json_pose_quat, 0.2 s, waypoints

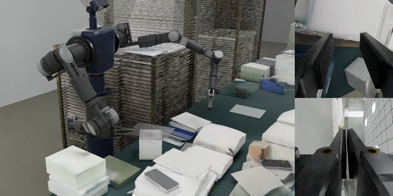R 289 -153 145, 94 33 0, 0 1 100, 2. L 678 197 215, 6 -70 -71, 6 -71 70, 32. Camera 943 -1677 951, -32 88 -34, 94 34 0
{"right": {"position": [0.289, -0.153, 0.145], "rotation": [0.411, 0.407, 0.578, 0.576], "gripper": 0.002}, "left": {"position": [0.678, 0.197, 0.215], "rotation": [0.381, 0.924, 0.038, 0.019], "gripper": 0.032}}

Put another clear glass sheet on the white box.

{"right": {"position": [0.289, -0.152, 0.143], "rotation": [0.412, 0.407, 0.578, 0.575], "gripper": 0.000}, "left": {"gripper": 0.033}}
